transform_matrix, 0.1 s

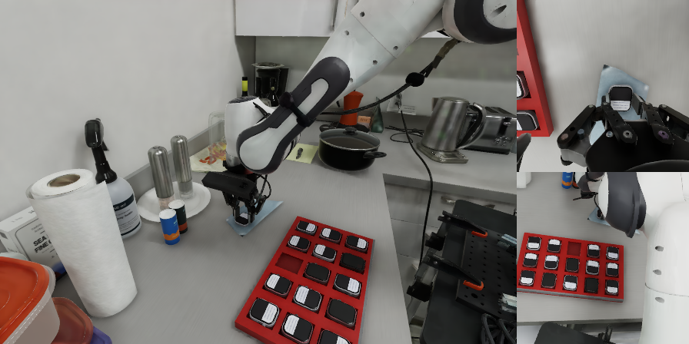R 650 225 17, 0 0 -100, 97 23 0, 41. Camera 248 645 483, 56 -67 -48, -76 -65 2
matrix: -0.229 0.974 0.003 0.650 0.974 0.229 0.003 0.225 0.003 0.003 -1.000 0.017; gripper: 0.041

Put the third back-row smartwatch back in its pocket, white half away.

matrix: -0.229 0.974 0.003 0.650 0.974 0.229 0.003 0.225 0.003 0.003 -1.000 0.036; gripper: 0.001
